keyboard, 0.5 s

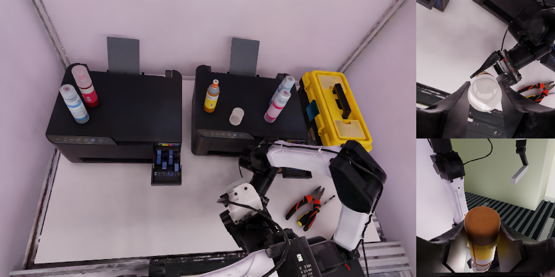R 191 676 140, -50 29 -82, 83 -9 -54, 35. L 161 551 130, -18 59 79, 84 -33 44, 37. Camera 821, 13 86 50, 99 -15 0

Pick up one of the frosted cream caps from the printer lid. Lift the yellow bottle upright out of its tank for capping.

R> i1 x35 L> d7 f17 w3 k1 j4 x37
